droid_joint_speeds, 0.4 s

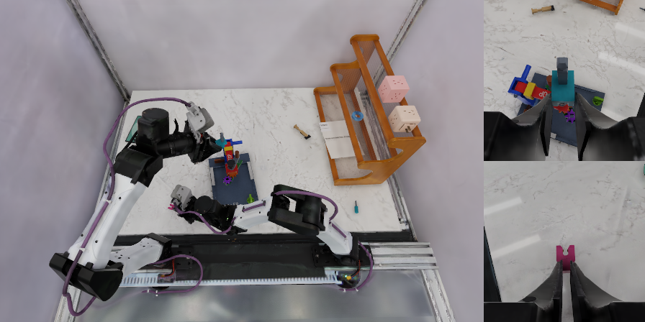R joints 76 128 72 41 10 1, 162 268 60, 38 89 -24, 92 -39 0, 7. L joints -22 62 71 -35 38 19, 250 103 326, 43 -83 -34, -89 -45 -3, 20. Camera -167 28 953, 50 0 -87, -1 -100 -1

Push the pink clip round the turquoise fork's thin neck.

[-0.07, -0.45, -0.51, 0.05, 0.01, 0.01, 1.00, 0.00, 0.00, 0.00, 0.00, 0.00, 0.00, 1.00]
